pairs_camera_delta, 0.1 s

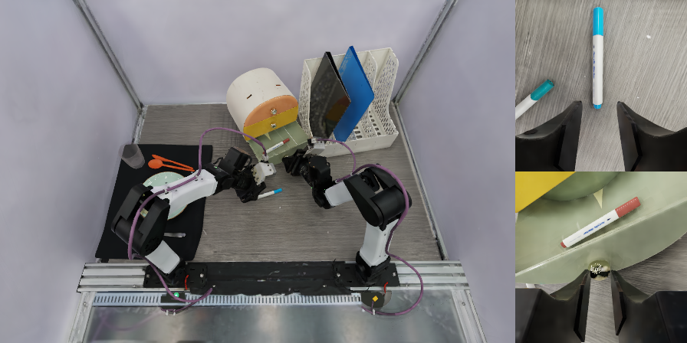R 114 -47 1059, -42 -63 66, 85 -1 53, 22. L -11 72 999, 62 21 76, 34 80 -49, 37. Camera 963, -3 -50 -87

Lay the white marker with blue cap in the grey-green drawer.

R: grip=-22 | L: position x=+24 y=-10 z=+12 rotation rx=+2.2 ry=+1.5 rz=-1.0 grip=+1
